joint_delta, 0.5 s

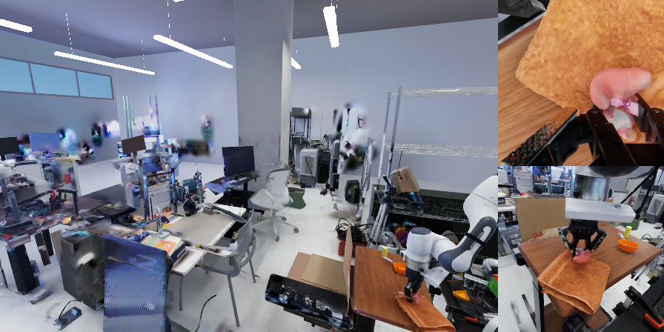R joints 33 27 -11 -125 8 150 42, 511 211 50, -2 -1 -100, 44 90 -1, 33. Camera 747 1379 888, 46 -86 -22, -88 -47 0

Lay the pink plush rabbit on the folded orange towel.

R541473498453490527549467
